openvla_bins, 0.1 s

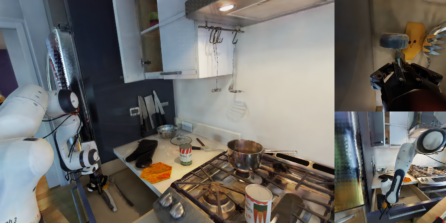R -438 522 1061, 15 98 15, 74 -21 64, 13. Camera 552, -8 -97 -24

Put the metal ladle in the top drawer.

128 128 128 128 128 128 90
